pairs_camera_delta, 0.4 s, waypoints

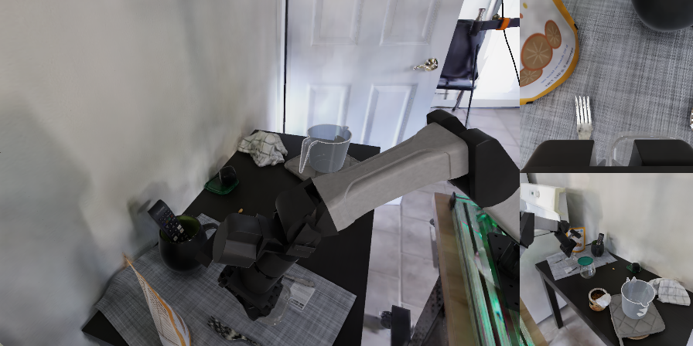R -9 259 540, -42 68 60, 40 -45 80, 5. Camera 558, -3 -82 -57

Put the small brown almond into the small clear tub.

position x=-4 y=-60 z=-19 rotation rx=+0.7 ry=-2.6 rz=-0.3 grip=+24
